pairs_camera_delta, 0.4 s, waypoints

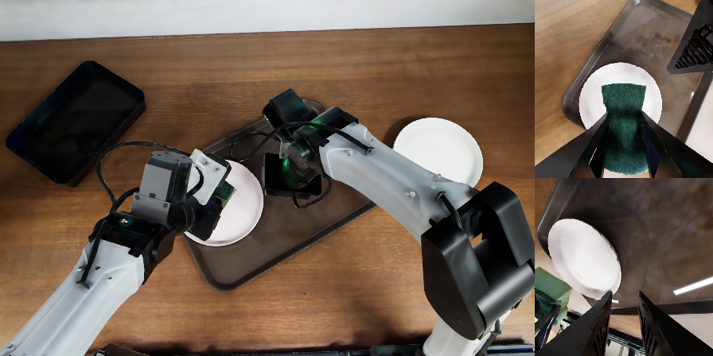R 17 25 749, -29 37 88, 96 11 26, 32. L -105 40 717, 27 -14 95, 88 45 -18, 38. Camera 789, -1 -36 -93

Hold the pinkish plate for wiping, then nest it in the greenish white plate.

R: position x=-5 y=-3 z=+0 rotation rx=+0.7 ry=+0.3 rz=+0.3 grip=+1 | L: position x=+0 y=+0 z=+1 rotation rx=-0.2 ry=-0.2 rz=+0.1 grip=-4
